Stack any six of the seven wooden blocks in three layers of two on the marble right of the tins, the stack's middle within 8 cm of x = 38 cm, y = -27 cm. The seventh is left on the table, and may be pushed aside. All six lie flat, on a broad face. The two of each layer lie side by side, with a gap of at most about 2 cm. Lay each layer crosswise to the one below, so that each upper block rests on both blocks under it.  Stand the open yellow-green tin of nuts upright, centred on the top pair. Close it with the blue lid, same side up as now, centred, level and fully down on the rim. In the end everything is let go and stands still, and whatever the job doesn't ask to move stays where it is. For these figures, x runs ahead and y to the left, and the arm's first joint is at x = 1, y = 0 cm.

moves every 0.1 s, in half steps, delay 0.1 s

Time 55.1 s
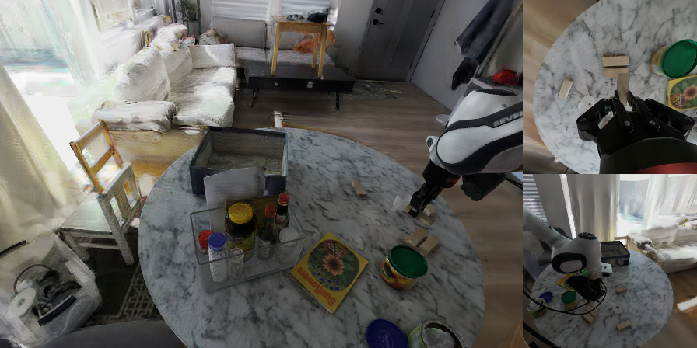C539 R618624369500600499418499443024e631486278

R526534448502492499490
R522534462502492499490
R518522476502494499490
R513520488
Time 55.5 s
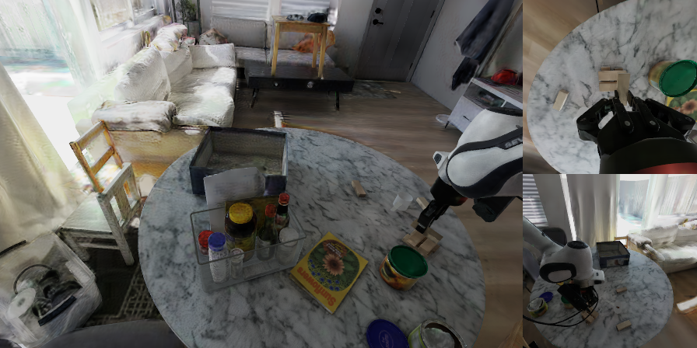C539 R621630361500600500419500441024e632485276

R510520497
R509520501
R507522504
R508522506
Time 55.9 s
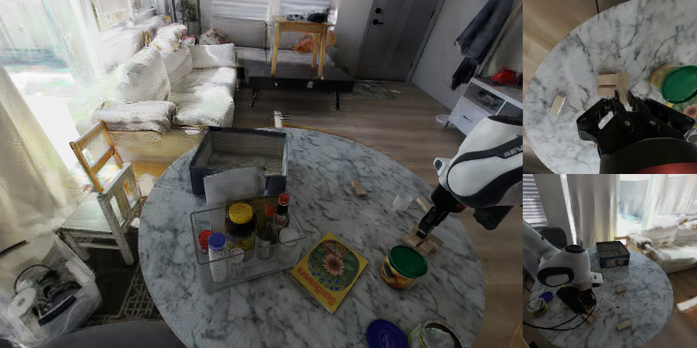C539 R622633359500600500419500441024e632485277

R508520506
R506520506
R506514506
R506508506
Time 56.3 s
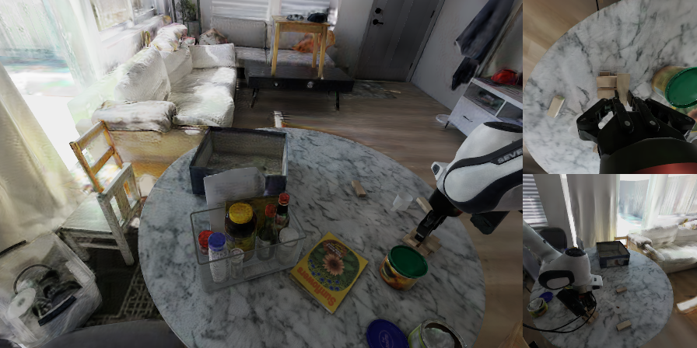C539 R622636359500600500419500441024e632487279

R504502507
R504498507
R504498507
R504498507
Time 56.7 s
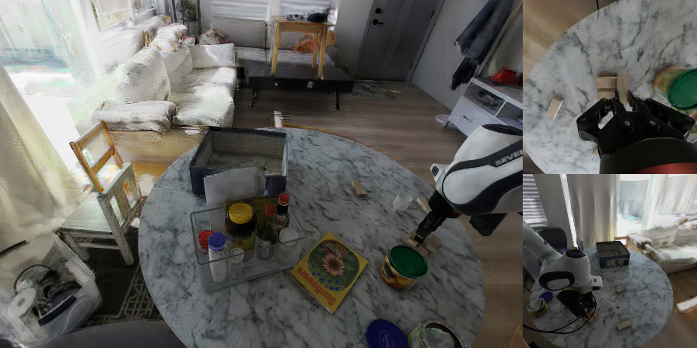C539 R622637359500600500420500440024e632487280

R502498508
R502498506
R501498504
hold
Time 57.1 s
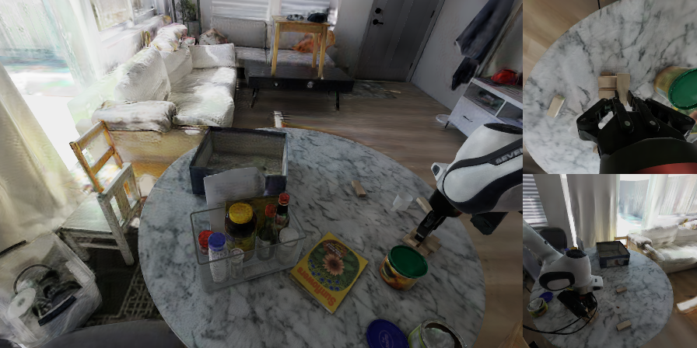C539 R623636359500600501420500440024e632487280

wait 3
R498504499
R498508499498498501490
R498508499498498501519
R498506499498498501519
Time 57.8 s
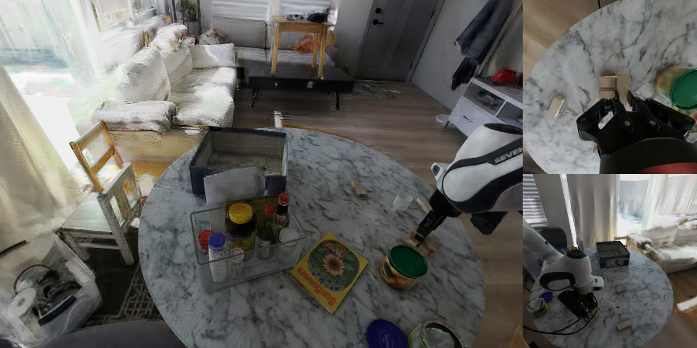C539 R623637360500600500420500440024e632487281

R498502499500500500519
R498500499500500500512
hold
hold
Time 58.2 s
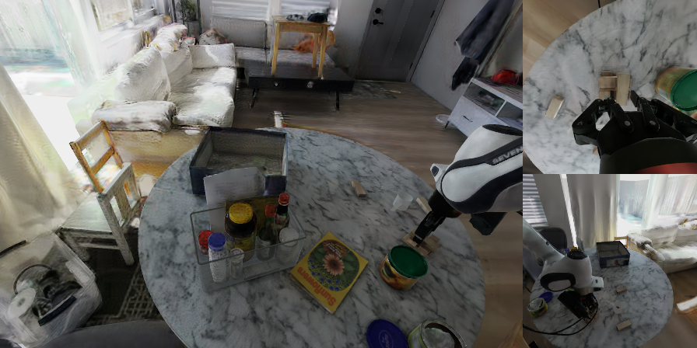C539 R623638360500600500420500439043e632488281

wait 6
R495470506500492500500
R495444510500486500500
R477436553500466500500
R461438591499448498500
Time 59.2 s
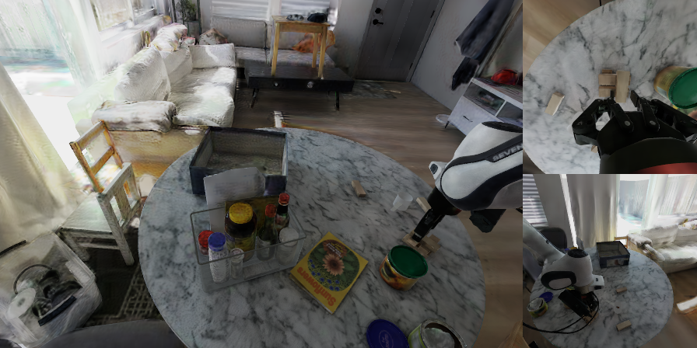C539 R622635361499600500423500436043e631488281

R449466626499436498540
R444496647499430496540
R446526659497428497540
R448546666496426495534
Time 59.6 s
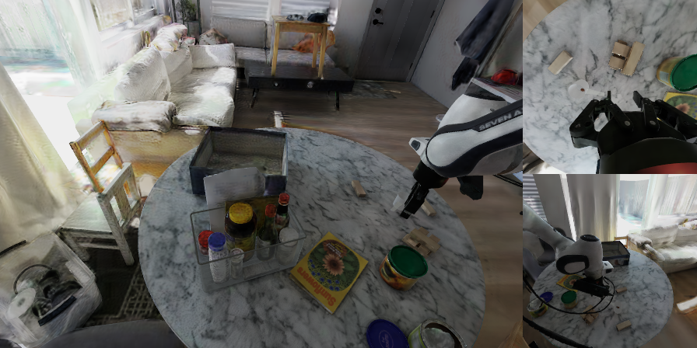C539 R613627377498600502445500416059e630490284

R450556672497426497525
R449556676497426497515
R455560662497432497506
R460562650499438496500
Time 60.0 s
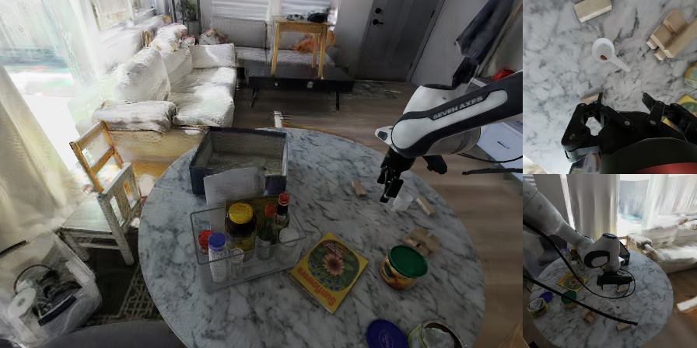C539 R603631398499600500479500402089e627503299

R474564614499452496500
R485564588499462498500
R497556557499476498500
R503546539499484498500
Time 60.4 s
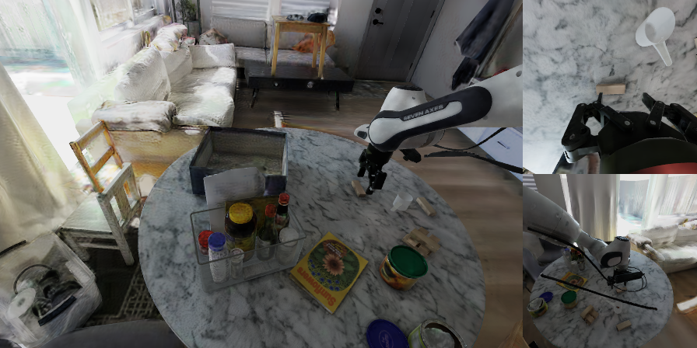C539 R598639413499600500503500400089e626518310

R508528525499490496500
R509516516499494496500
R508508512
R509504508
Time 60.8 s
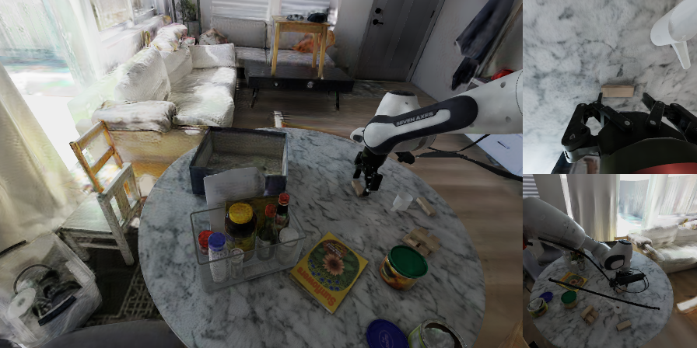C539 R597643416498600500507500400089e626523313

R510506505
R510506505
R509508503
R506506505
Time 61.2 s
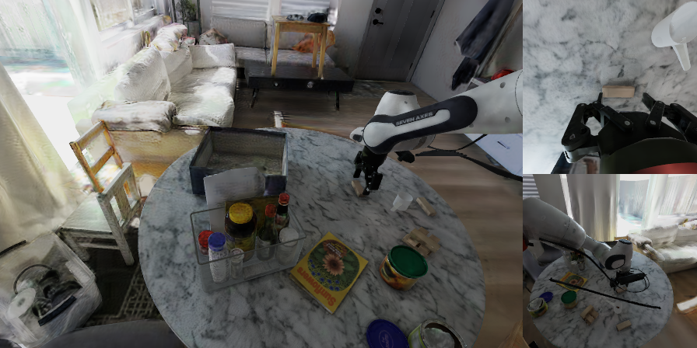C539 R598643416500600500508500400089e626524313

R503504503
hold
hold
hold
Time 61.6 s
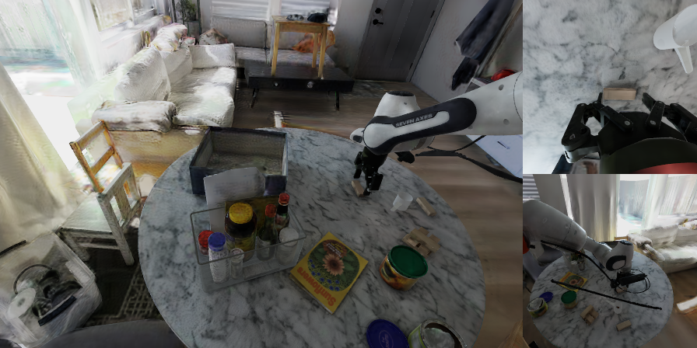C539 R599644417500600499508499400089e626525314

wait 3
R499504502
R496510507500502500500
R495514510
R493514512500504500500
R494518508
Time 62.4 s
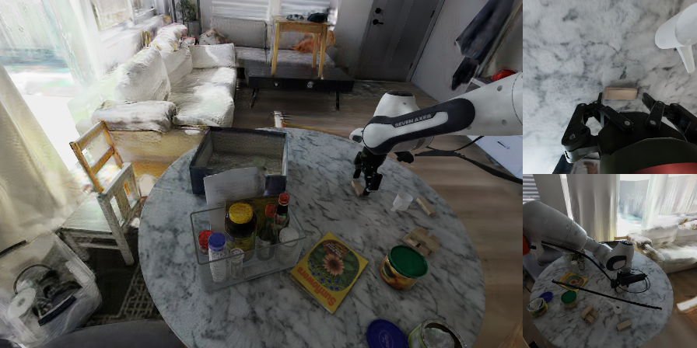C539 R598644417500600499508499400089e626526314

R495520504
R496520501
R496514501
R495508504
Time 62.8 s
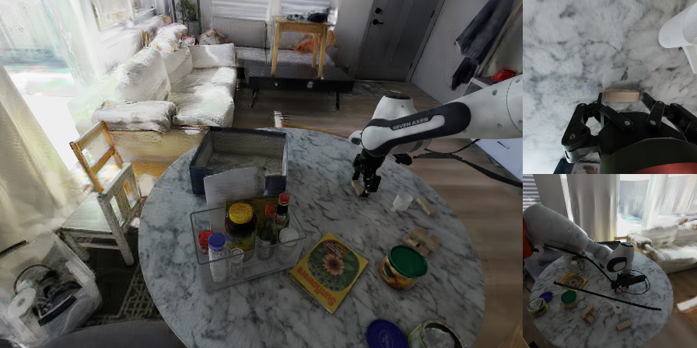C539 R598647417500600499508499400089e626528315

R495504506
R495502506
R495502506
R495502504
R495502504
R495502504
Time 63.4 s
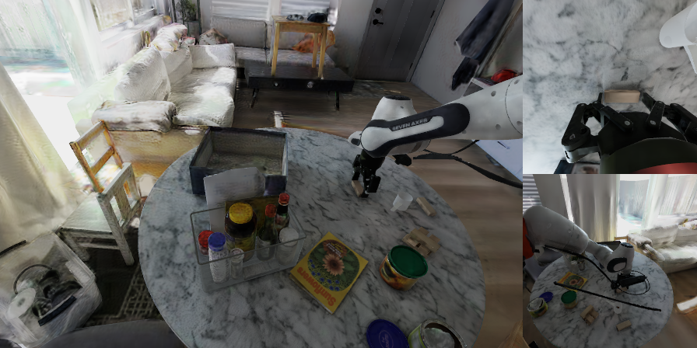C539 R598647418500600498507498400089e626528315

R495502504
R497502503
hold
hold
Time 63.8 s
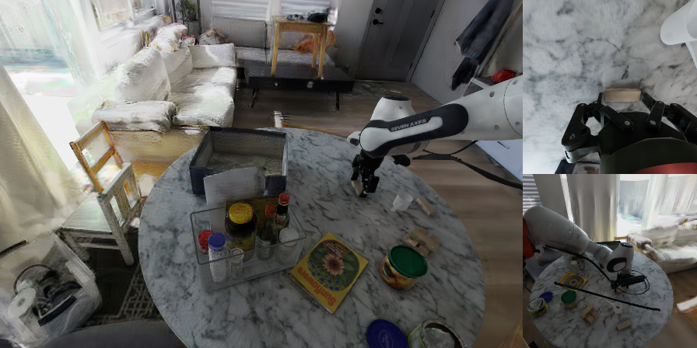C539 R597648418500600499506499400089e626529315

R504500501
R504500501
hold
hold
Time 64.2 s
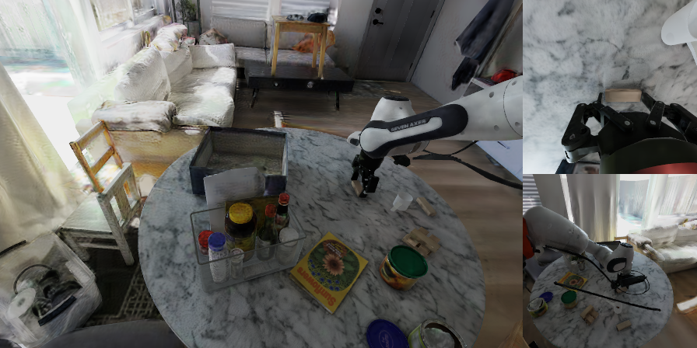C539 R598648418500600499506499400089e625529315

hold
hold
R499500498500500500460
R499500498500500500460
R499500498500500500460
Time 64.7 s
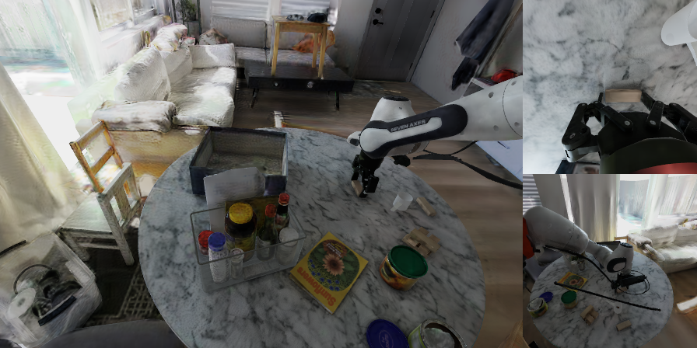C539 R598648418500600499506499400082e625529315

R499500498500500500460
R499500498500500500460
R501500498500500500460
R501500498500500500460
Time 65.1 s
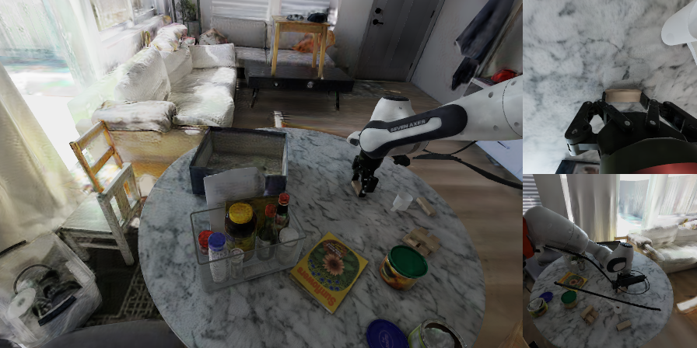C539 R598648418500600500506500400075e625528315

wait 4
R503470495500496500490
R504438493500492500490
R522414462500482500490
R541398429498472501490
R556412403496470501490
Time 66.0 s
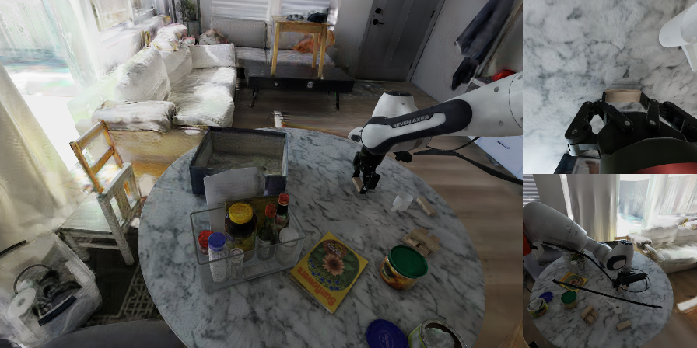C539 R598643418500600501510501400075e626525314

R564432388496470501490
R561452385498470501490
R557468384498470501490
R553474386498470501490
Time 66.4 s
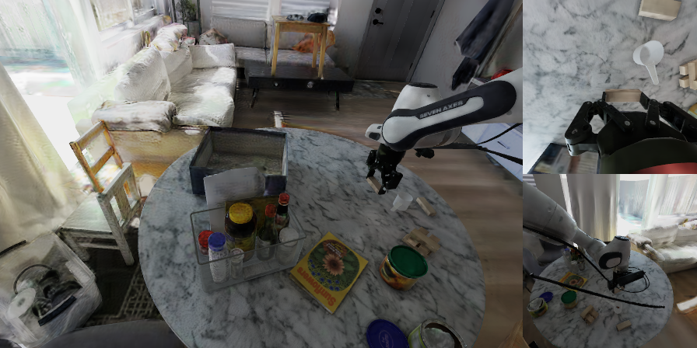C539 R607634407500600500522500402075e630511306

R552474388498470501490
R553472392500470500490
R555470393501470502490
R554470396502470501490
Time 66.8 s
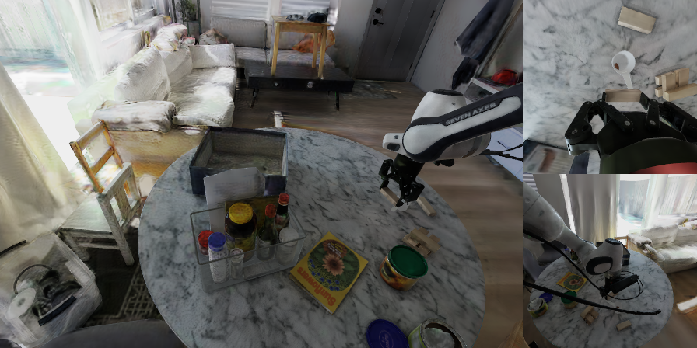C539 R614634393500600499533499406075e634501299

R554470398502470499490
R553472398502470499490
R551472399502470499490
R548484404502472499490
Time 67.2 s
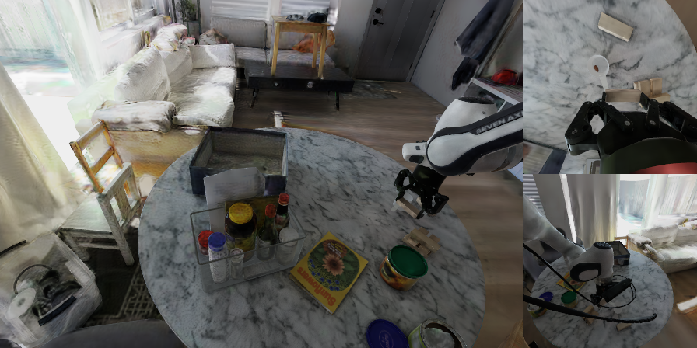C539 R622632380500600499544499410075e638494291

R545492413502474501490
R538498426502476501490
R530500441501478502490
R520496456501482502490
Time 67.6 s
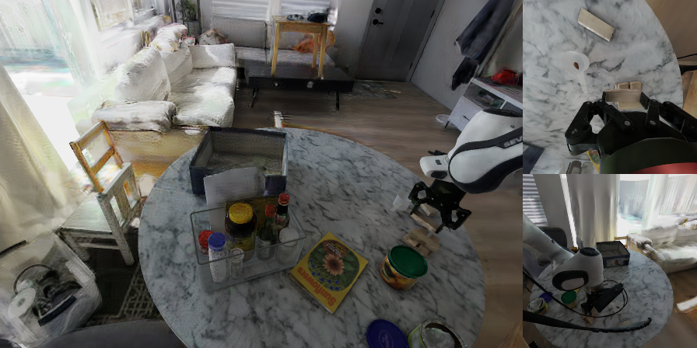C539 R629634368500600499553499415075e640489284

R511498474501486502490
R504502486502488501490
R500504494502490501490
R499508498502490501490
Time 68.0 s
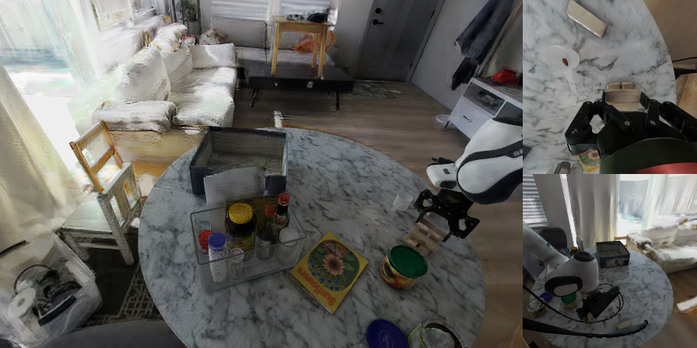C539 R632636363500600499556499417075e641488283

R501510502502490501490
R501512504500490500490
R504516505500490500490
R504514507500490500490
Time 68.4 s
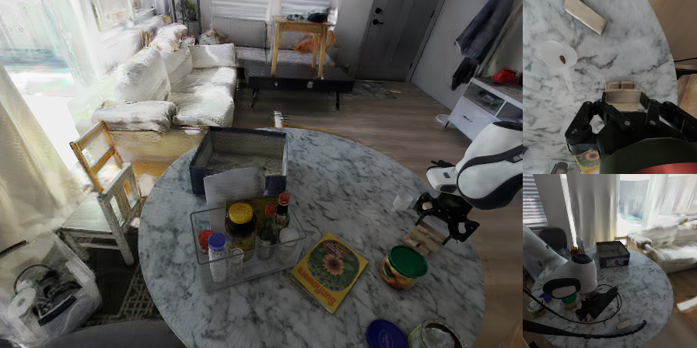C539 R631637362500600499557499418075e641488283

R503508510502492499490
R505504509502492499490
R505500509502492499490
R505498509500494500490
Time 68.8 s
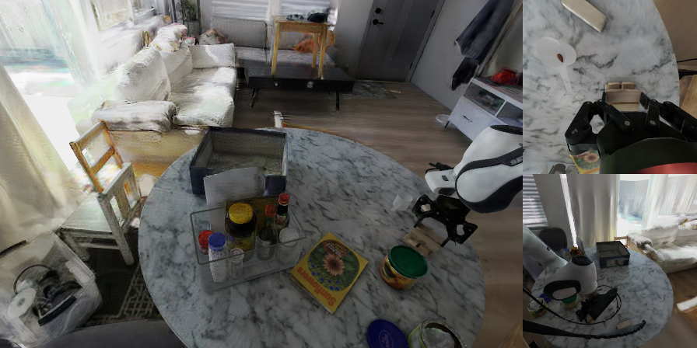C539 R631639362500600499558500419075e641489284

R505498509500494500490
R505498509
R500498508
R498498507
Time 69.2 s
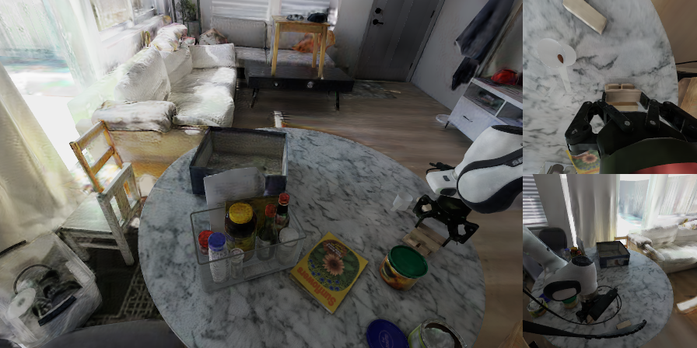C539 R632639362500600500560500420075e641489284

R495500506
R497500503
hold
hold
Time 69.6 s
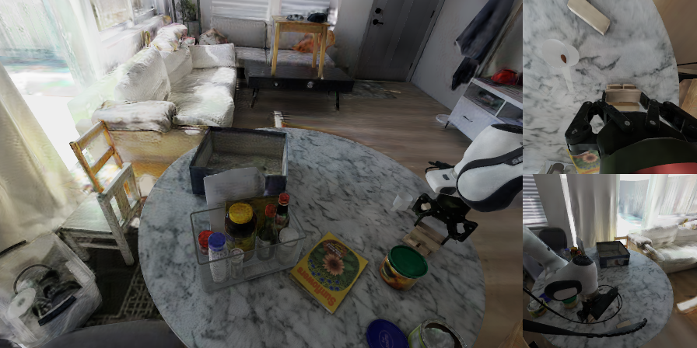C539 R632639363500600500561500420075e642489285

hold
R501500496
hold
hold
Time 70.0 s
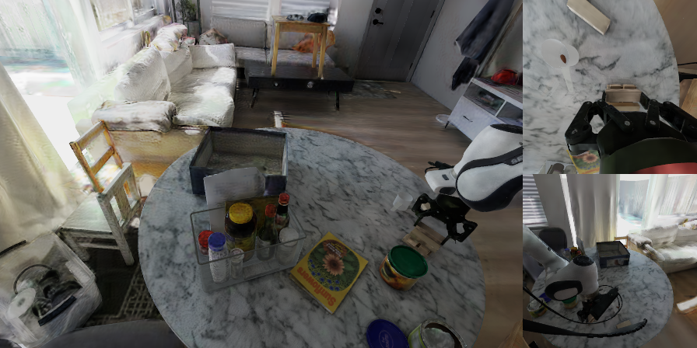C539 R632639363500600500560500420075e642490285

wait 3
R500502500
R498504501
R498504501500500500514
R498504501500500500514
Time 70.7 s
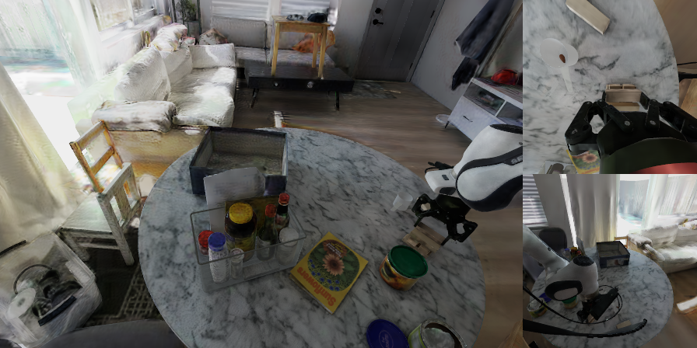C539 R632639363500600499560500420075e642490285

R499504502500500500514
R499504502500500500509
R499504502
R498504501
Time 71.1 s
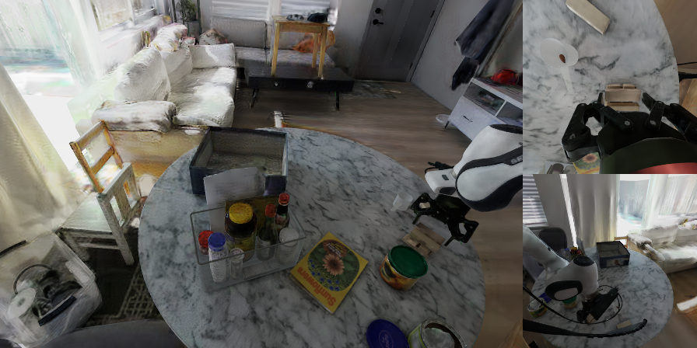C539 R632639363500600499560500420089e642490285

hold
hold
hold
hold
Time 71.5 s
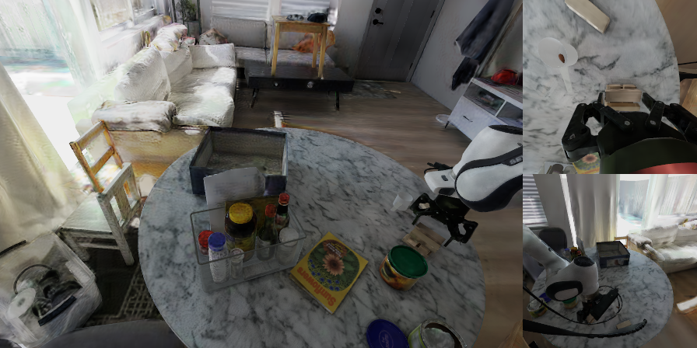C539 R632640363500600499561499420089e642490285

hold
R496468495501512498500
R492434488503524497500
R472418448505550494500
R451408408506570492500
R434422365505582490500
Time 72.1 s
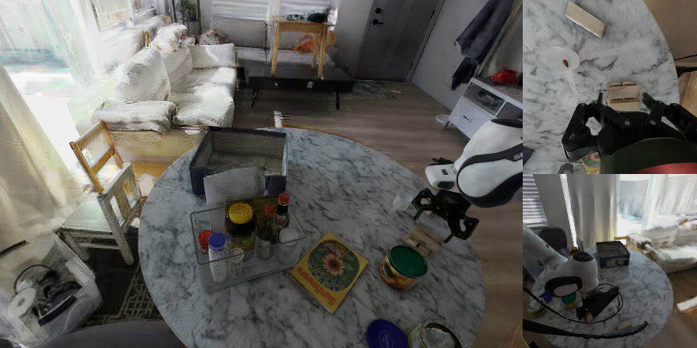C539 R630635363501600500550500413089e640487281

R426438341503588489500
R430454331503590489500
R436464331502592487500
R440470337502592487500
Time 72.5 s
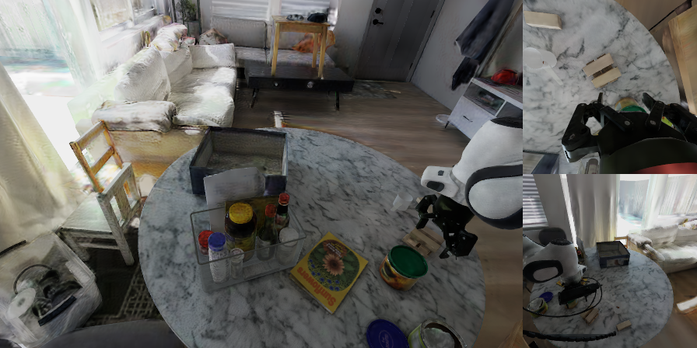C539 R617628344506600499510498401089e634481266

R443470340502592485500
R441472342502592487500
R438472343500592487500
R439482349499592490500
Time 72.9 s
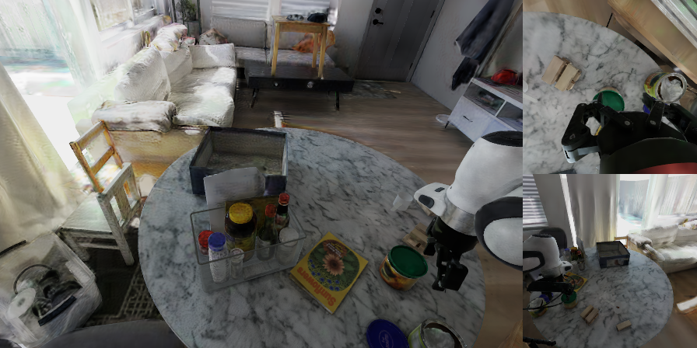C539 R605626322512599493466498406089e631477252

R443492354499590490500
R458510383500576492500
R473524410500564494500
R489528443499544496500
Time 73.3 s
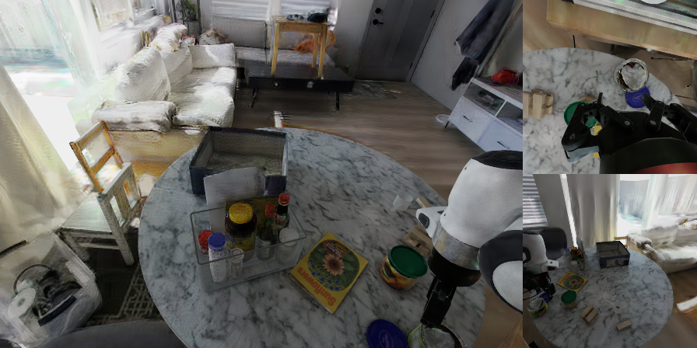C539 R595626303513598487432499426089e629477242

R498530467499532498500
R499522484501520502500
R499518490501514502500
R498510494501510504500
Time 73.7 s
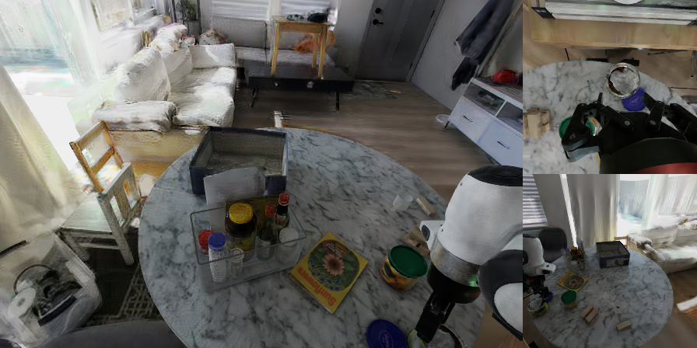C539 R594629298514598484423500436089e628477243

R501506496503508503500
R501504498503506503500
R501504498503506503500
R503502495502506501500
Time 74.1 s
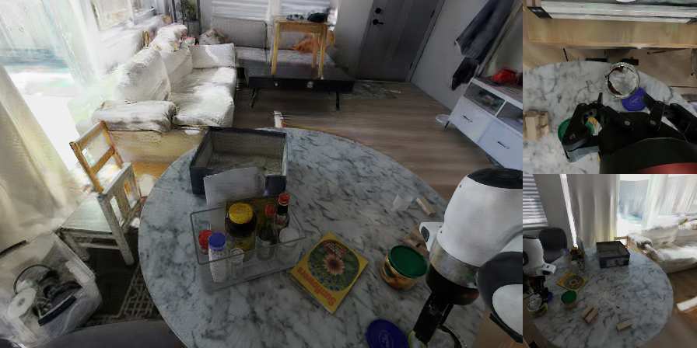C539 R594630298513598484422500437089e628477244

R503502497
hold
hold
hold
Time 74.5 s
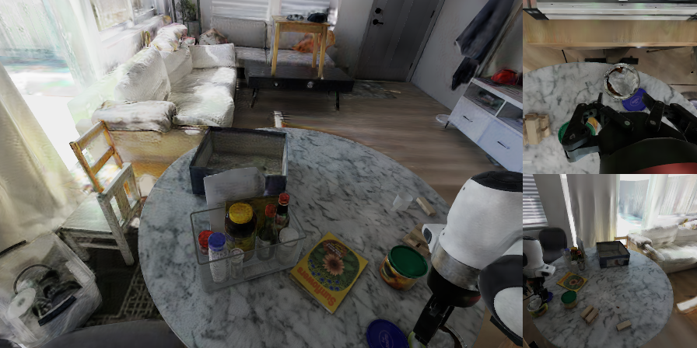C539 R594631298512598484421500439089e628477244

hold
R500496500
R501496502
R501496502
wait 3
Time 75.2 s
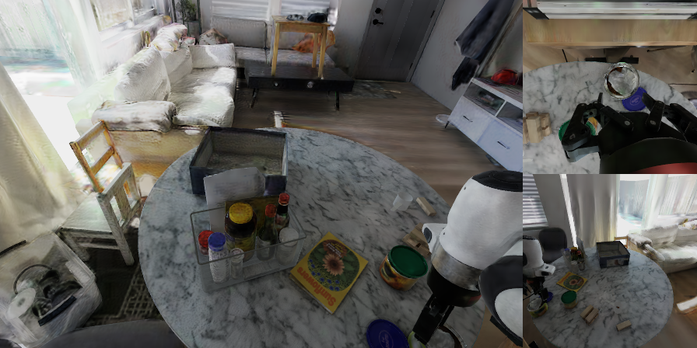C539 R594631298512598485421500439089e628477244

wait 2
R502516499
R502534499
R502544499
R502554499
R500546500
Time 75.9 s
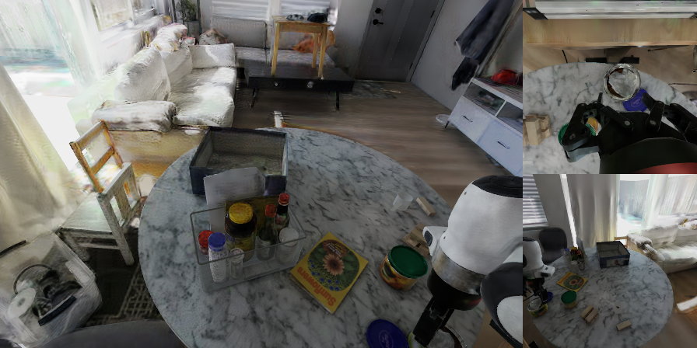C539 R595633297512598486420501440089e628477245

R496534501
R495522504
R494514506
R494510508
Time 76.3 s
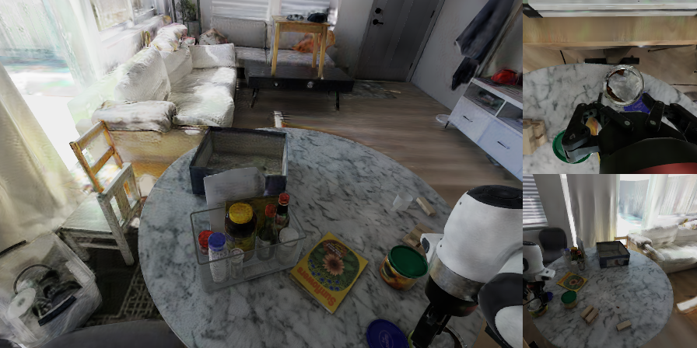C539 R595636296512598485420500440089e627478251

R494510508
R501510498
R507508489
R509504487
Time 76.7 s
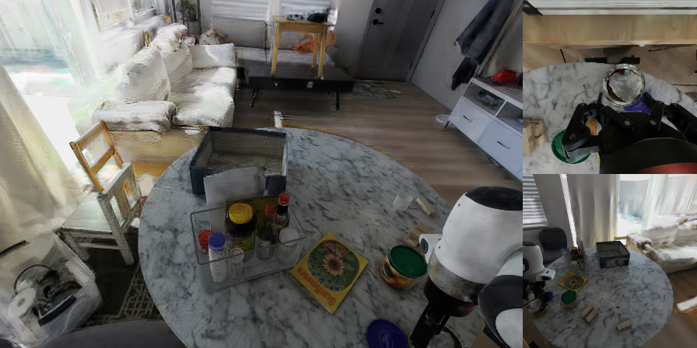C539 R595637297512598485421501439089e627478252

R512502484
R516500483
R517500480
R514498483
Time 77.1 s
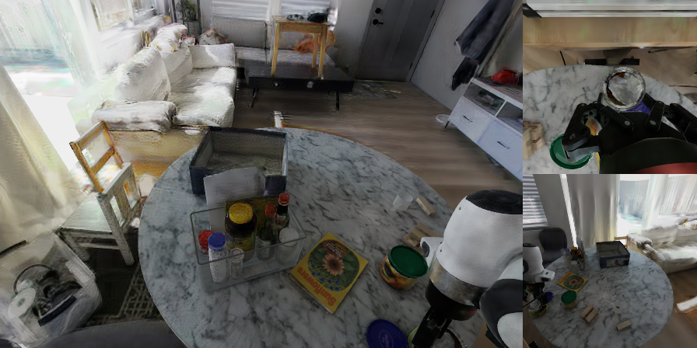C539 R596638295513598484421500439089e626478252

R514494483
R515492481
R514492483
R510490486
